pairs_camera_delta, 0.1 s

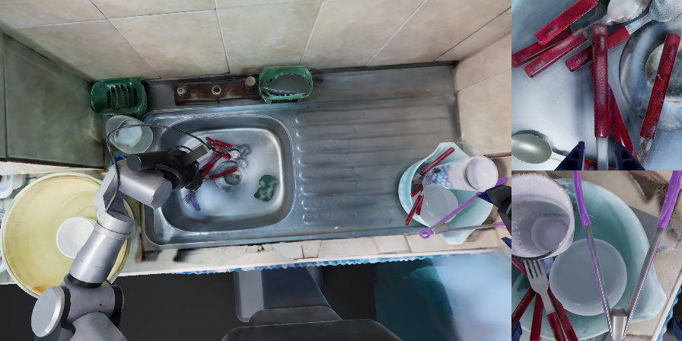R 502 99 533, 30 -11 95, 47 88 -5, 102. L -175 -13 808, 31 -16 94, 57 82 -4, 23. Camera 871, 0 -5 -100

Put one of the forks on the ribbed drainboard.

R: position x=-5 y=-3 z=-8 rotation rx=+0.3 ry=+0.0 rz=-0.2 grip=+1 | L: position x=+0 y=+0 z=+0 rotation rx=+0.0 ry=-0.1 rz=+0.0 grip=-1
